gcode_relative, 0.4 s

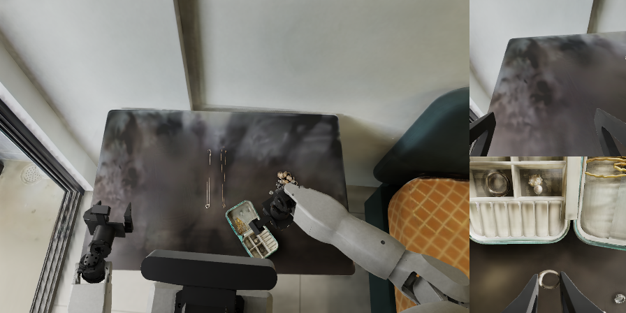R 431 -150 60, -6 9 -99, 78 63 1, 19. L 412 346 160, 94 2 -34, 1 -100 -4, 89. Camera 63 -33 1276, 44 2 -90, 7 -100 1

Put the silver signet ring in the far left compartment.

T1 G91 G1 X-37.1 Y35.1 Z-0.8 A0.0 B0.0 C0.0 S0.0
